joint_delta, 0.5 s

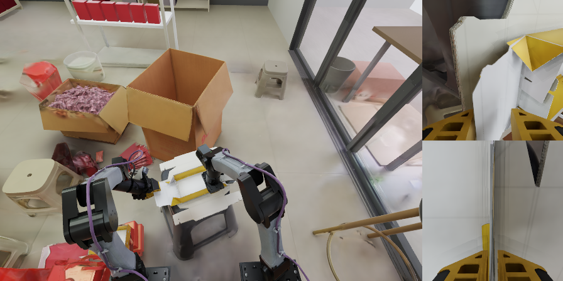R joints 29 118 84 -56 -2 100, 326 -38 525, -3 3 -100, -94 -33 1, 3. L joints 15 105 60 -44 40 -5, 321 207 539, 17 -62 -77, 28 -72 64, 24. Camera -65 -1 1345, 63 -4 -77, -5 -100 2

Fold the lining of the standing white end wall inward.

R500500499501498494497 L345474611379225310481
